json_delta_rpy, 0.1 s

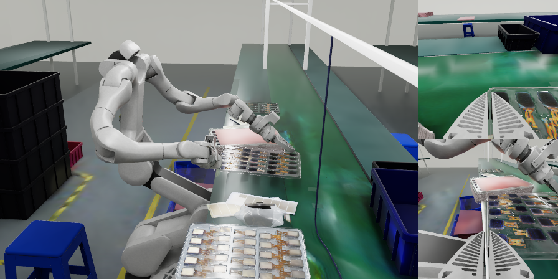R 381 -68 92, 8 86 -50, 100 -10 0, 8. L 740 159 87, 81 -8 -58, -10 -99 -1, 6. Camera 526 -1767 831, -9 93 -34, 99 10 0

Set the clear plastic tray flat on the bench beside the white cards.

{"right": {"position": {"x": 0.2, "y": -3.3, "z": -3.7}, "rotation": {"roll": 0.1, "pitch": 0.1, "yaw": -0.1}, "grip": 0.00}, "left": {"position": {"x": 0.8, "y": -3.7, "z": -3.6}, "rotation": {"roll": -0.1, "pitch": 0.1, "yaw": -0.1}, "grip": 0.00}}
